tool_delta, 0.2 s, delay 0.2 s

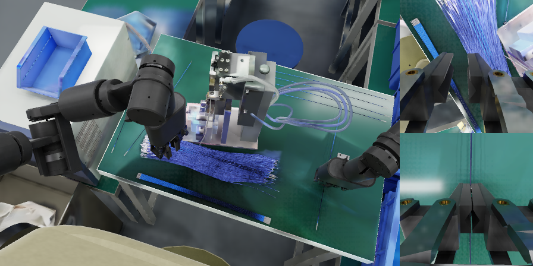R 327 904 280, 7 98 20, 95 0 -32, 1. L -71 828 340, -1 100 -1, 70 1 72, 16. Camera 938, 0 91 42, 100 0 0

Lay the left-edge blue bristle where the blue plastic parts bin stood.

R498499512500500499499 L500500500500500500502
